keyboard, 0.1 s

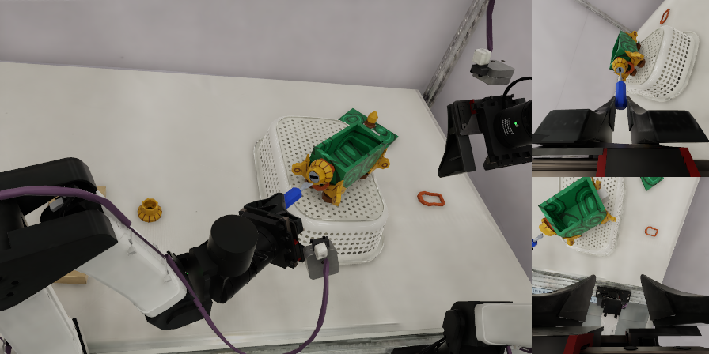R 413 464 537, -19 82 54, 94 0 33, 90. L 135 563 488, 65 2 76, 36 88 -32, 21. Camera 731, 14 71 69, 98 -19 0

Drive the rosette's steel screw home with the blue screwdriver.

L> d1 r1 w3 x21
